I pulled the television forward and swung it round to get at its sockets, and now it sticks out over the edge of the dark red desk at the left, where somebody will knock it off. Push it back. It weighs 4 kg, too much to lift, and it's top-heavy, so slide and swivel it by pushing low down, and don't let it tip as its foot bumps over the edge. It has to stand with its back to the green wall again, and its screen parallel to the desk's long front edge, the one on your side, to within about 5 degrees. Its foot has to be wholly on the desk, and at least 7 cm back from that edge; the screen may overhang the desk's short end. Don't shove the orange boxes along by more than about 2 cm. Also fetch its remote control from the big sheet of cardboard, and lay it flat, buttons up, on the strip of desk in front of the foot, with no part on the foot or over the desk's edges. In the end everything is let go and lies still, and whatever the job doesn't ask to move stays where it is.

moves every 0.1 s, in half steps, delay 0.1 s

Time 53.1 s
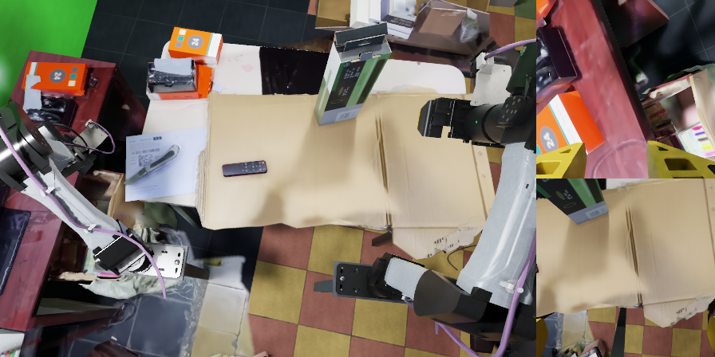C572 R585648323504590543599502488093 L369749354477583551569550449032

L563480544492508493508
L563480540490508495500
L564480538490508497509
L566482534490508497509
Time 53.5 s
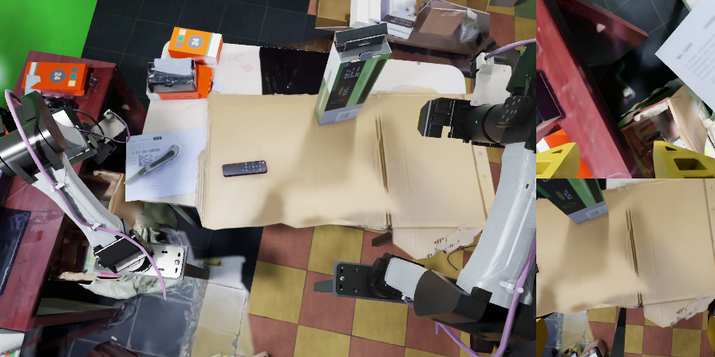C572 R585648323504590543599502488093 L381750360486586549567544441041

L568480532490508497500
L568480528488508499508
L570478526488508499508
L570478524488508501500
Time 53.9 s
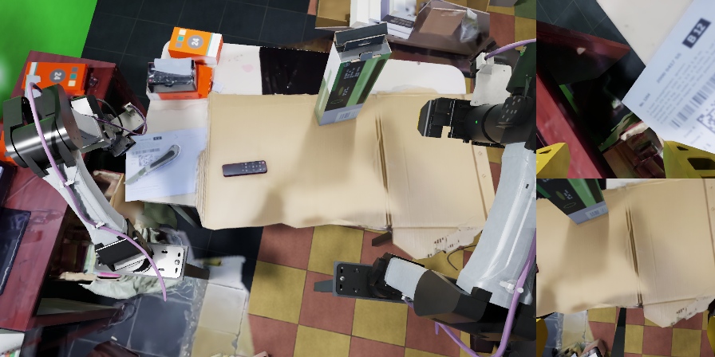C572 R585648323504590543599502488093 L395750364495590544563537432053

L571478520488508501509
L571480516488508501509
L571478512488508503500
L573478508488508503508
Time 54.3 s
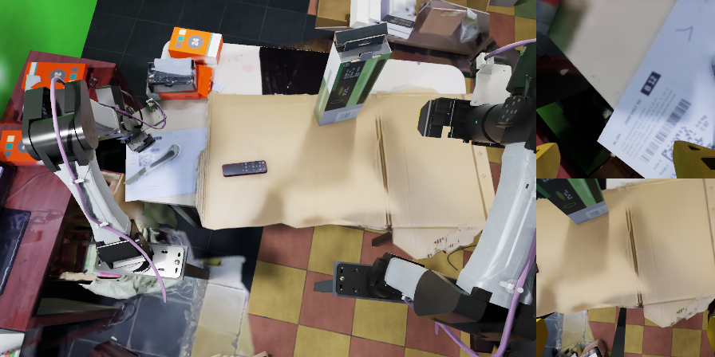C572 R585648323504590543599502488093 L410750367501592538557531424063

L572478506486508505508
L572476504486508505505
L572476500488508505507
L574478493486508507507
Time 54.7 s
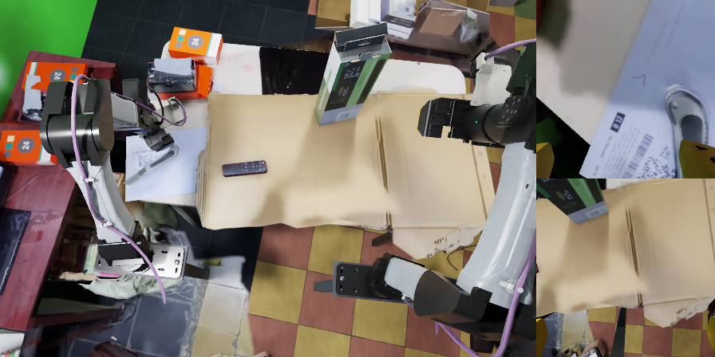C572 R585648323504590543599502488093 L424749367506595532550525417072

L573480487486508507500
L571478486486510507500
L571478482487510509500
L569480478487510509500
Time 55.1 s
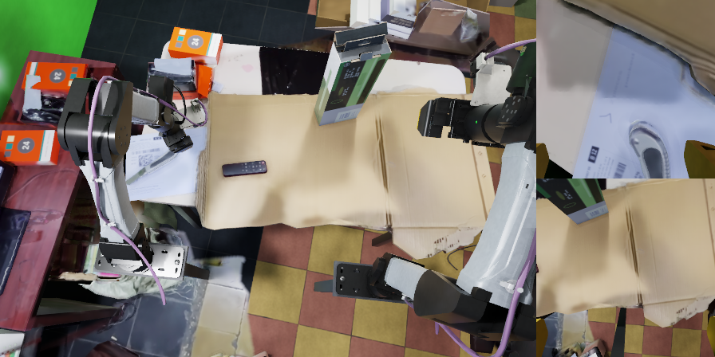C572 R585648323504590543599502488093 L439749365509597524542518411077

L569480474487510511500
L568482468487510511500
L564482466487510513500
L564482460487510513500
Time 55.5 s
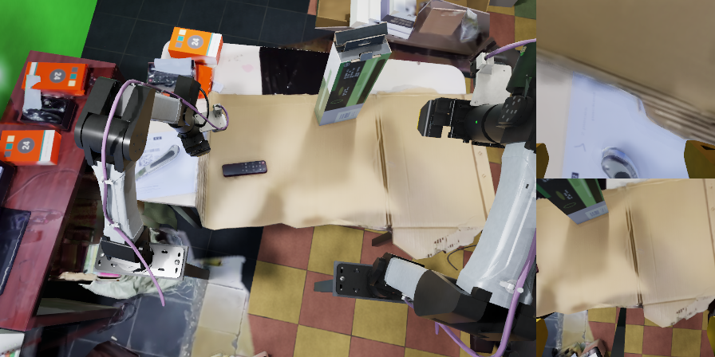C572 R585648323504590543599502488093 L453748360510598517533513406077

L562482458487512515500
L559484454487512515500
L555484451487512517500
L549486449487510517500
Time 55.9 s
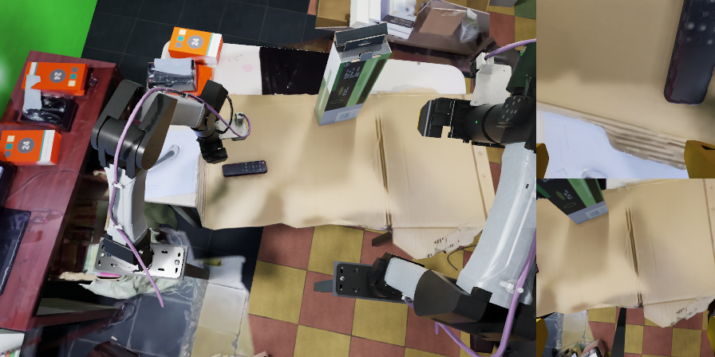C572 R585648323504590543599502488093 L466747354510599510523508403077

L537488454489508517500
L526490460489506517500
L518492465491504517500
L512492471493504516500
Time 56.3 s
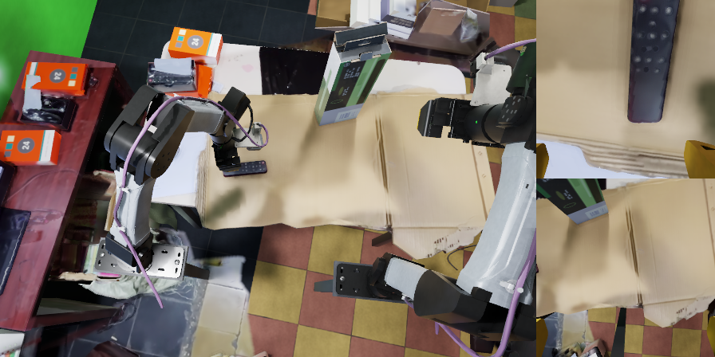C572 R585648323504590543599502488093 L475745347507600505515504401077

L506496474493502516500
L501498476493502516500
L497500480495502514500
L495502482495502514500
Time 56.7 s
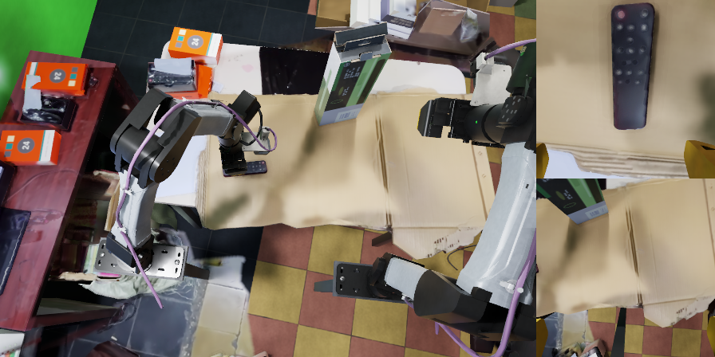C572 R585648323504590543599502488093 L480744344506600502512502401077

L497502482495502514500
L495502484495500514500
L495502486497500514500
L493504484495500514500
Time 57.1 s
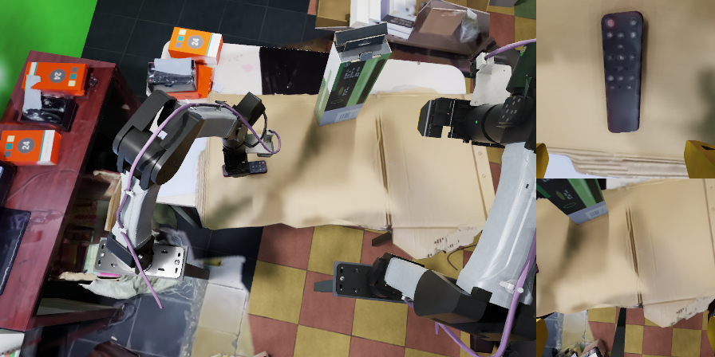C572 R585648323504590543599502488093 L482744342505600501511501401077

L489506487495500514500
L485506491497500514500
L483508491497500514500
L481508491497500514500
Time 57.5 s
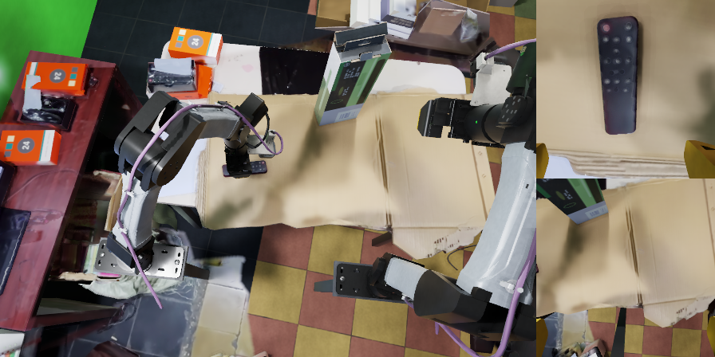C572 R585648323504590543599502488093 L483743341505600501510500401077

L481508491497500514500
L481508491497500514500
L486508493497500512500
L490506495498500508500
L494502498
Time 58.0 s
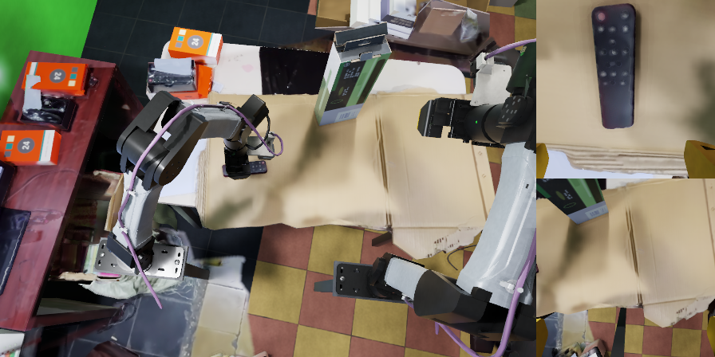C572 R585648323504590543599502488093 L481744340500600500510500401077

hold
hold
hold
hold
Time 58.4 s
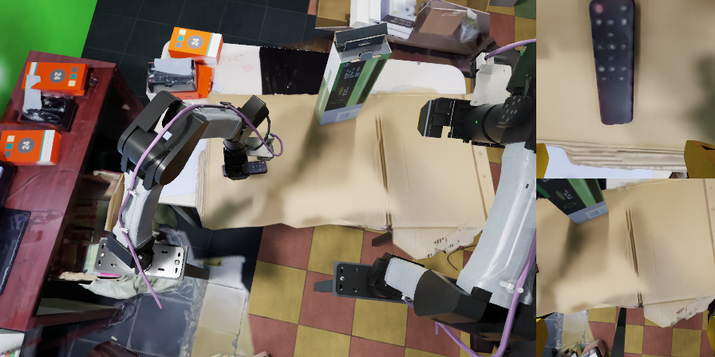C572 R585648323504590543599502488093 L480744340499600500510500401077

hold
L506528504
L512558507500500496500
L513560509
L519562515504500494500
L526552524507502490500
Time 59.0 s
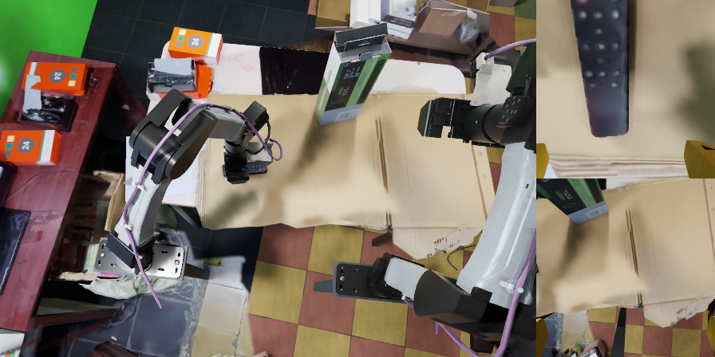C572 R585648323504590543599502488093 L479752339496600496510497401077

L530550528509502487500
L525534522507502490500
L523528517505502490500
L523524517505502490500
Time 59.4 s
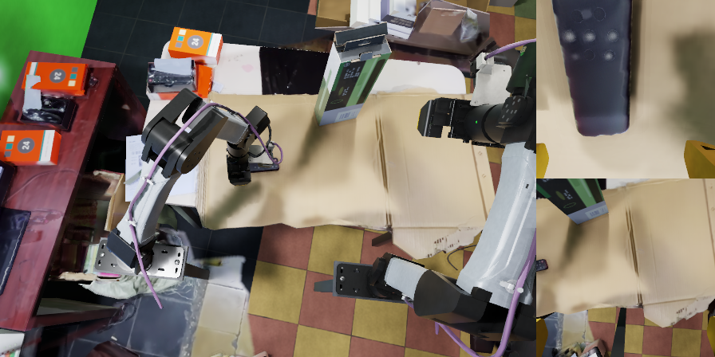C572 R585648323504590543599502488093 L480760340496600497510497401077

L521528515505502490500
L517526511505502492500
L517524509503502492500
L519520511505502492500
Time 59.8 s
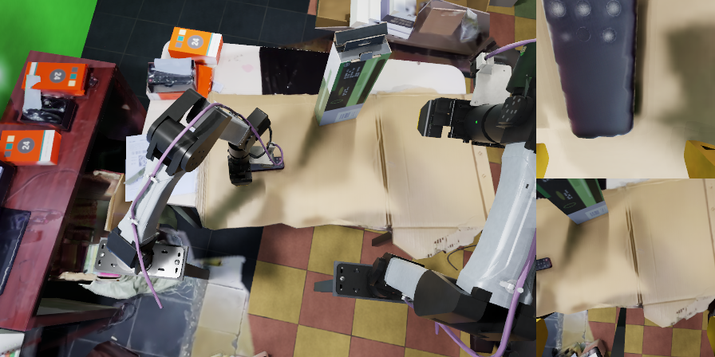C572 R585648323504590543599502488093 L481763341497600498510498401077

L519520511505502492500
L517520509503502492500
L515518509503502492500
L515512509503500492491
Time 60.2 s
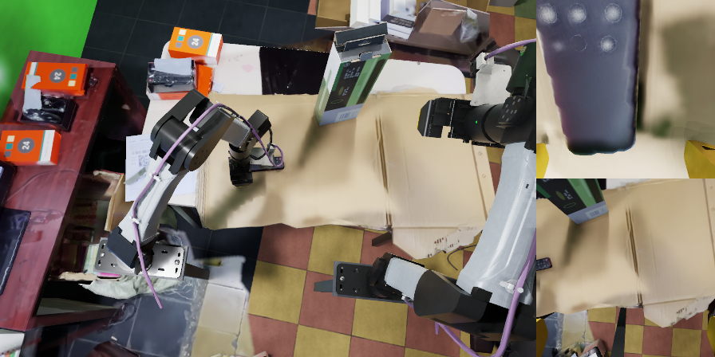C572 R585648323504590543599502488093 L481766341497600498510498401077

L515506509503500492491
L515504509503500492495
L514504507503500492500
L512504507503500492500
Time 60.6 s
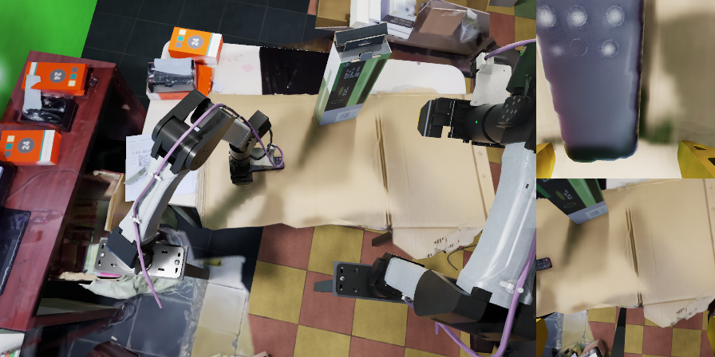C572 R585648323504590543599502488093 L482767342497600498510499401069

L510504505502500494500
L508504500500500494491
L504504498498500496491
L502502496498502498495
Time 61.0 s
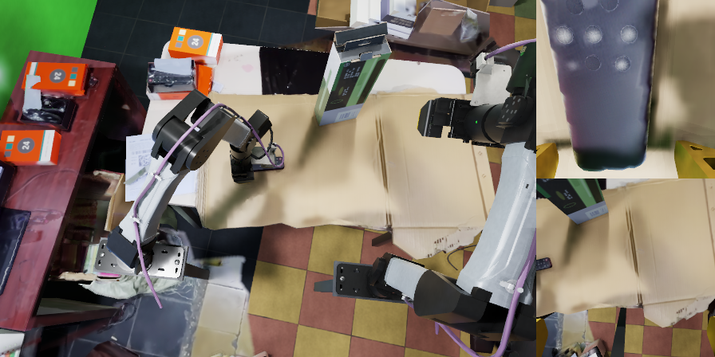C572 R585648323504590543599502488093 L483767343500600500510500401063

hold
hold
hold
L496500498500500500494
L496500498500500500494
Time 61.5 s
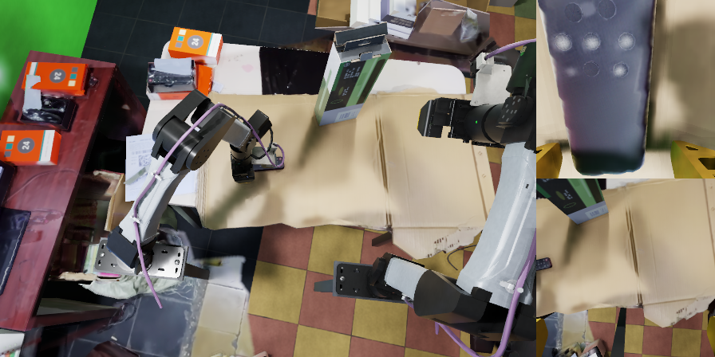C572 R585648323504590543599502488093 L484767343501600500510500401059

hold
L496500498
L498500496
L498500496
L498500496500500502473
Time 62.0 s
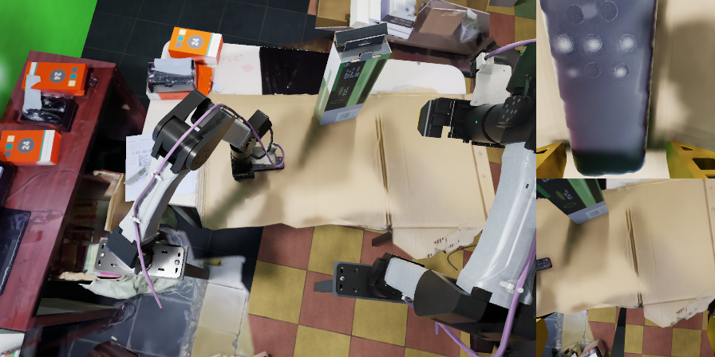C572 R585648323504590543599502488093 L484767343501600500510500401055

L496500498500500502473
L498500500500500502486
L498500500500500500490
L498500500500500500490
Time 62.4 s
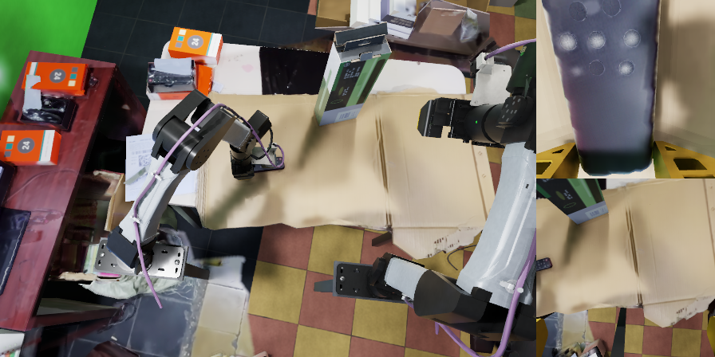C572 R585648323504590543599502488093 L483767342501600500510500401039

L498500500500500502490
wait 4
L494478500
L490456501
L470430500500496500490
L454406501500492500490
L439404514502488498490
L431418524506484498490
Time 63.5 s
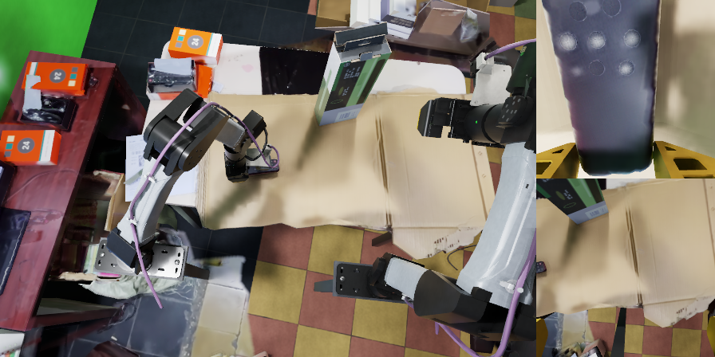C572 R585648323504590543599502488093 L477760340500600498513498401039

L429438518504486498490
L422454509502486500490
L422456509504486498490
L421454515506484498490
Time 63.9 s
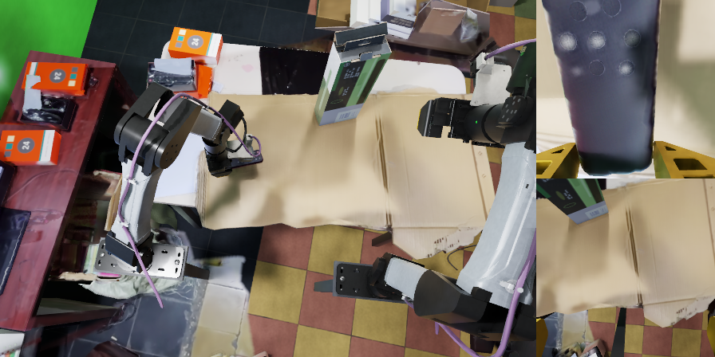C572 R585648323504590543599502488093 L465756341499600497522497403039

L449458521508490498490
L452460527510490495490
L441460522510490497490
L425458519510486497490
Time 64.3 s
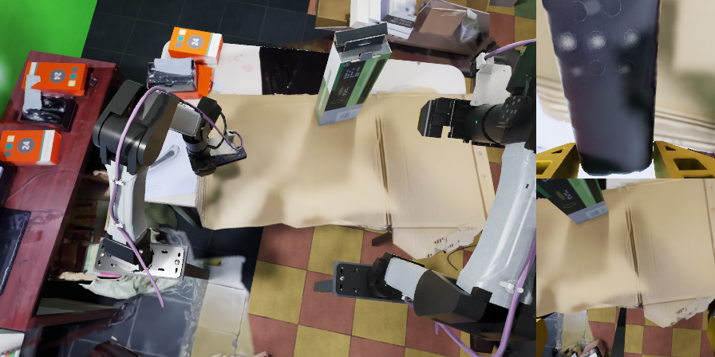C572 R585648323504590543599502488093 L454753341499600495530496405039

L443460524510490497490
L446462527512490497490
L439462524510490497490
L425460519510488497490
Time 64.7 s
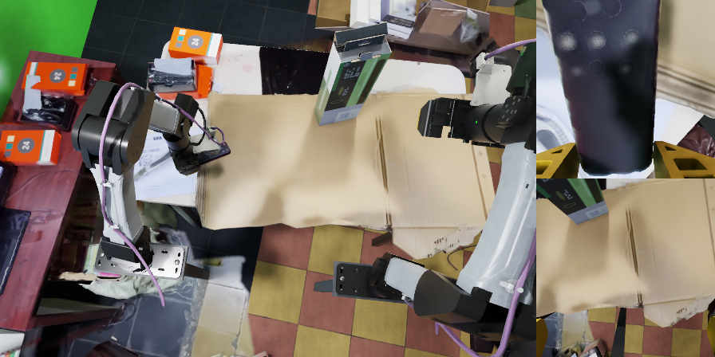C572 R585648323504590543599502488093 L443751341500600496538496408039

L439464520510490499490
L441464516508490500490
L437466512508490500490
L422464507506488500490
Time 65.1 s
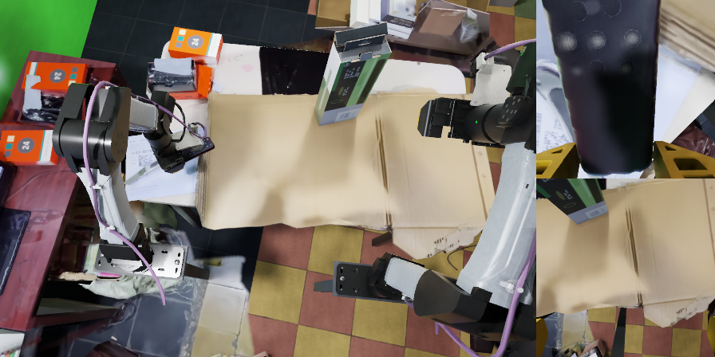C572 R585648323504590543599502488093 L432749342501600497545497411039

L408462504506484500490
L412464499506484500490
L420466495504486500490
L419468487502486500490
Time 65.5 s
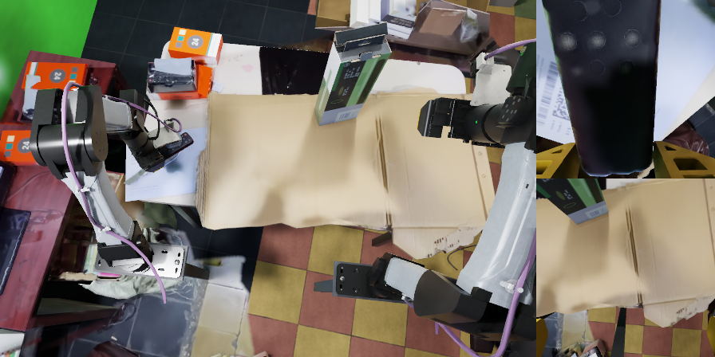C572 R585648323504590543599502488093 L418747342501600499556498417039

L419470483502486500490
L421470485504488502490
L421470483504488502490
L421472481504486502490
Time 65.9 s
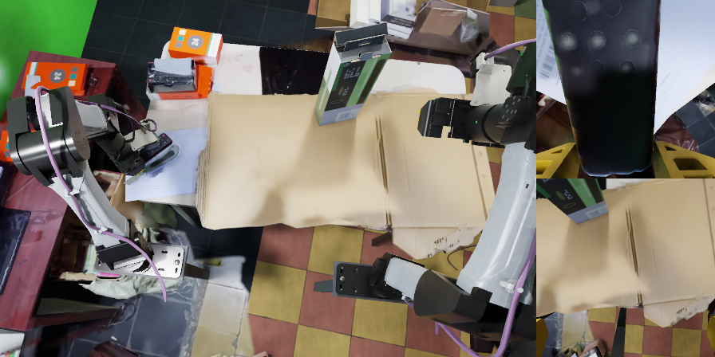C572 R585648323504590543599502488093 L404747339502600498564497423039

L423472479504486502490
L422474477504486502490
L420476475504486502490
L424478477504488504490
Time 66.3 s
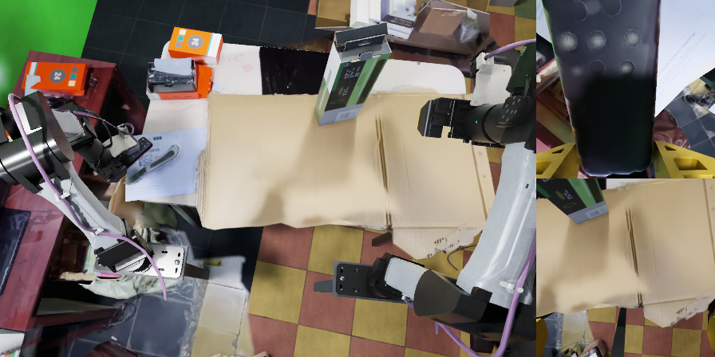C572 R585648323504590543599502488093 L392747333502600498572497431039

L422480473504486504490
L420484473504486504490
L420486473504486504490
L418490469504486504490
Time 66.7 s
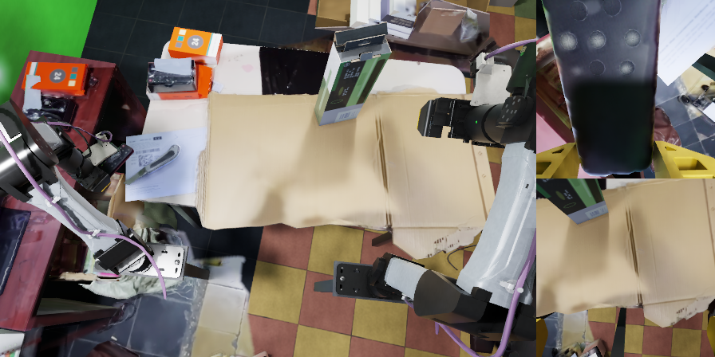C572 R585648323504590543599502488093 L381746326503600499579497439039

L420496465502486504490
L423502461500486502490
L423506457500486502490
L423508455500488502490
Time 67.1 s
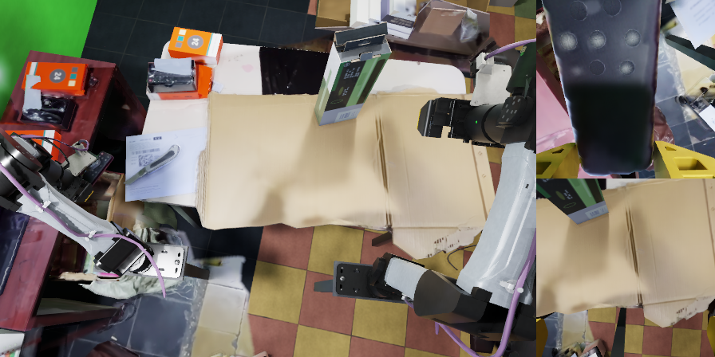C572 R585648323504590543599502488093 L370747319502600500585498447039

L423508451502486504490
L423508449502486504490
L423510449502486504490
L417510451502488506490
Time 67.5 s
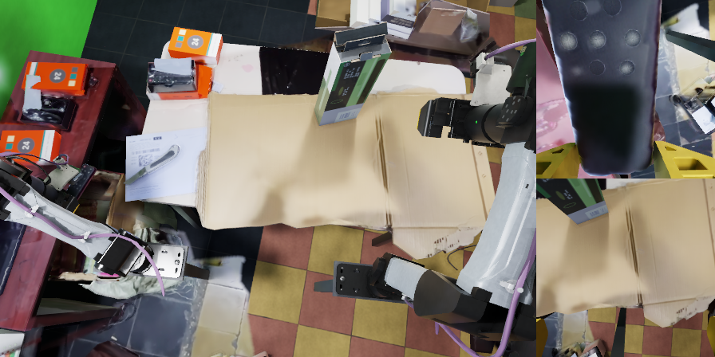C572 R585648323504590543599502488093 L360750309503600499590497457039

L438504470502494506490
L440504468502492506490
L433506460500490506490
L423510451500486506490
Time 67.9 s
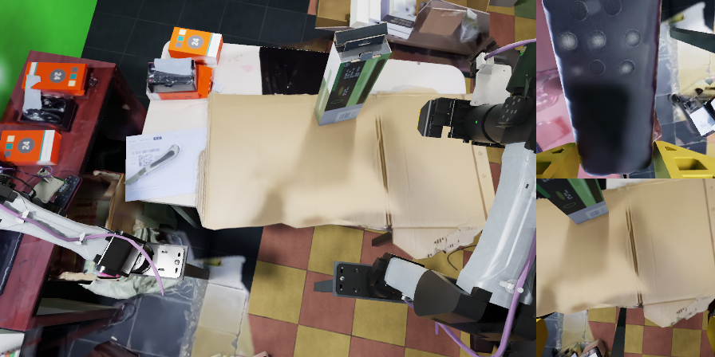C572 R585648323504590543599502488093 L352752301503600500593497463039

L437506460500490504490
L441506458500490504490
L441508454500490502490
L433514446498486500490
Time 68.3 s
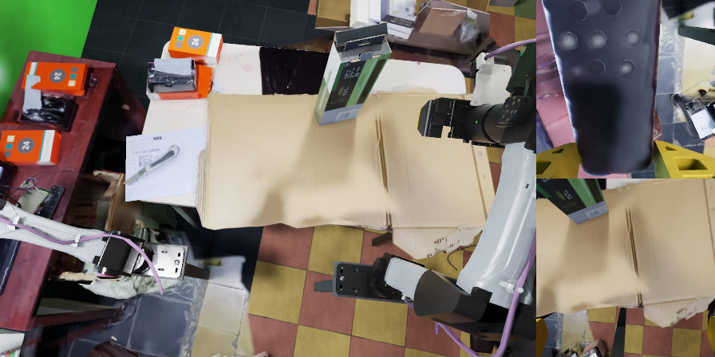C572 R585648323504590543599502488093 L343755294501600501596499471039

L432520436498484500490
L438526436498484498490
L455524449498490496490
L463536456498492496490
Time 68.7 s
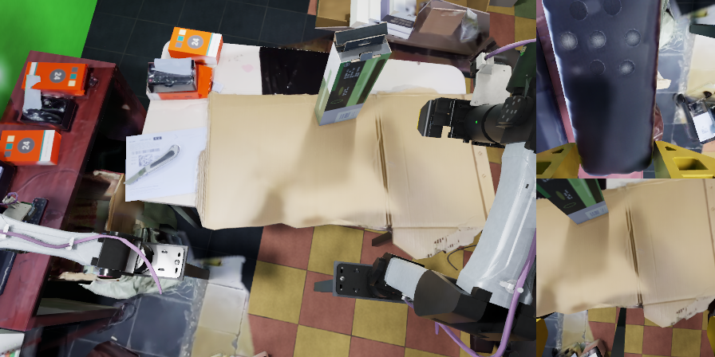C572 R585648323504590543599502488093 L332759285499600501598501480039

L467546460498494496490
L476538469
L482542475
L483536483
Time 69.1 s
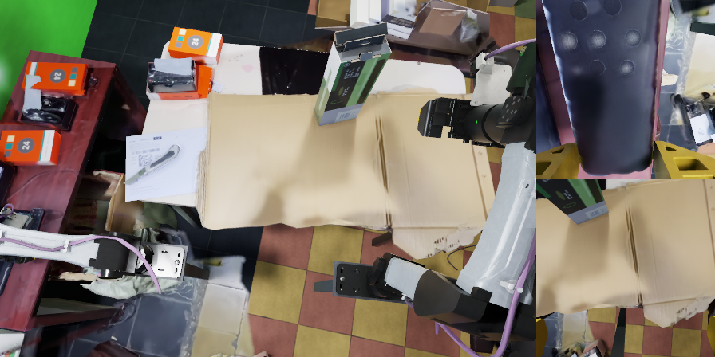C572 R585648323504590543599502488093 L329767279502600501599498484039

L477534487
L475532490
L473526490498500508490
L471518492498500508490
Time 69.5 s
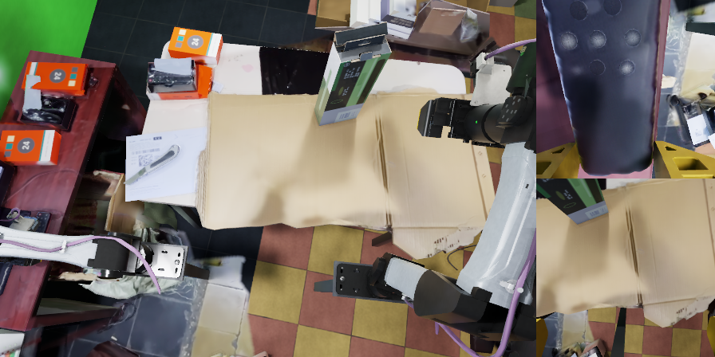C572 R585648323504590543599502488093 L330774278505600501599496483039

L473516492498500508490
L473514492498500508490
L473512492498500506490
L475512492498500506490
